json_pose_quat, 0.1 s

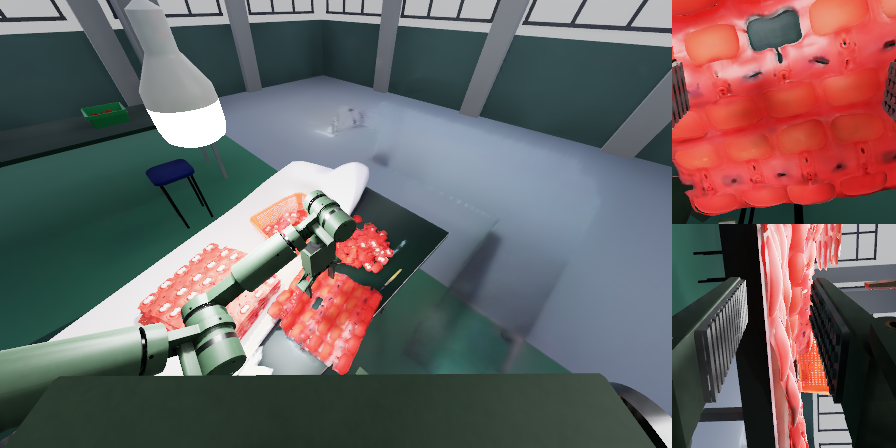R 259 -80 15, 64 77 -2, 7 -3 100, 32. L 484 41 124, -2 1 -100, 71 -70 -2, 85. Base. Camera 108 0 781, 71 -1 -70, -1 -100 1
{"right": {"position": [0.259, -0.080, 0.015], "rotation": [0.216, 0.267, 0.663, 0.665], "gripper": 0.032}, "left": {"position": [0.484, 0.041, 0.124], "rotation": [0.009, -0.922, -0.387, 0.006], "gripper": 0.085}, "base": [0.000, 0.000, 0.000]}

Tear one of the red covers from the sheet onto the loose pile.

{"right": {"position": [0.252, -0.070, 0.013], "rotation": [0.210, 0.235, 0.672, 0.671], "gripper": 0.034}, "left": {"position": [0.474, 0.022, 0.121], "rotation": [-0.006, -0.903, -0.430, 0.025]}}
